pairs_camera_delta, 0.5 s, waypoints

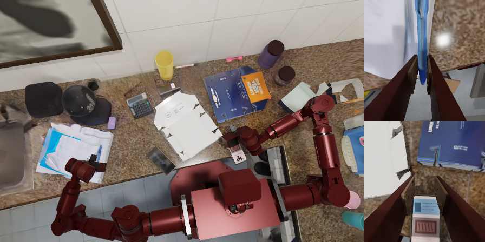R 259 51 1276, -21 -26 94, 91 -40 10, 26. L -441 234 1214, 1 20 98, 99 11 -3, 10. Camera 1345, 0 -22 -98

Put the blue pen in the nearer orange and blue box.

R: position x=+2 y=+2 z=+4 rotation rx=-0.1 ry=+0.1 rz=+0.2 grip=+1 | L: position x=+16 y=-15 z=+1 rotation rx=+0.0 ry=+2.4 rz=+1.9 grip=-10
